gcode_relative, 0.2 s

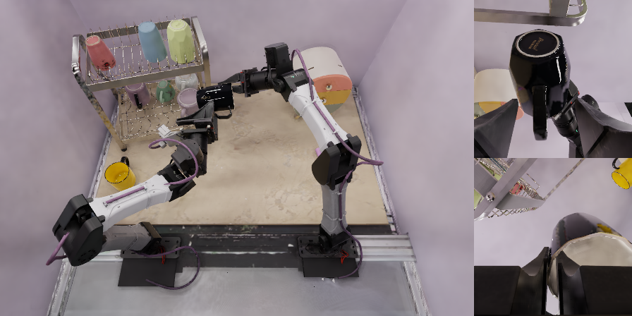R 429 52 349, 24 88 -40, -71 -12 -70, 8. L 336 89 330, 100 2 6, -6 8 99, 67. Camera -169 15 954, 49 -1 -87, 0 -100 1

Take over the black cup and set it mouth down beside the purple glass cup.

T1 G91 G1 X0.0 Y0.0 Z0.0 A-0.1 B0.2 C0.0 S0.0
T2 G91 G1 X-0.7 Y0.1 Z-0.4 A0.0 B0.2 C-0.2 S67.5
